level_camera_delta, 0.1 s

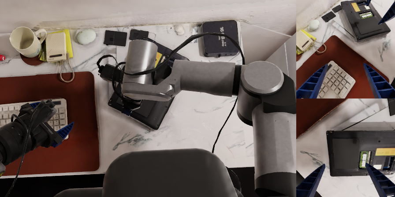R -33 1073 217, -8 100 3, 44 1 90, 92. L -252 1042 152, 48 74 48, 71 -1 -70, 79. Camera 1188, 0 98 19, 100 0 0

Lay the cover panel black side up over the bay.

R500483502501500500501 L500500500500500500501
